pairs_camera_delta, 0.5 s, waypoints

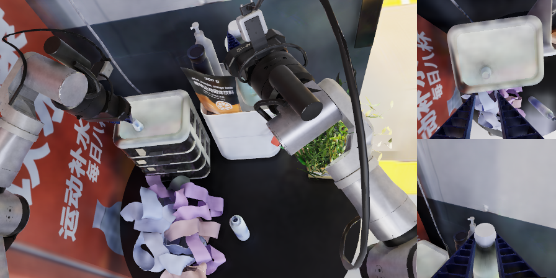R 58 -227 717, -39 -70 60, 88 -48 1, 30. L -218 -48 886, 26 18 95, 97 -2 -26, 36. Camera 1063, -24 -45 -86

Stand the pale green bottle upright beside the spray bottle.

R: position x=+8 y=-5 z=-70 rotation rx=+1.3 ry=-0.2 rz=-0.4 grip=-30 | L: position x=+0 y=+0 z=+0 grip=+1
